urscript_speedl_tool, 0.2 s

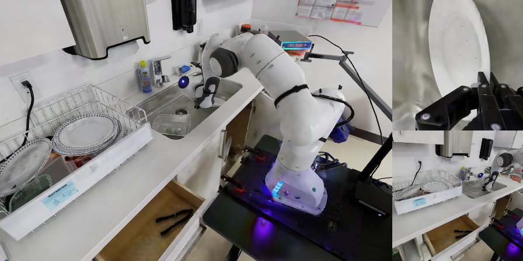R 49 754 1183, 34 75 57, -38 67 -64, 7. Camera 686, 0 64 77, 100 0 0

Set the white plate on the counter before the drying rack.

speedl(in_tool([-0.004, -0.100, -0.118, 0.32, -0.16, -0.15]), a=5)
rq_move(255)
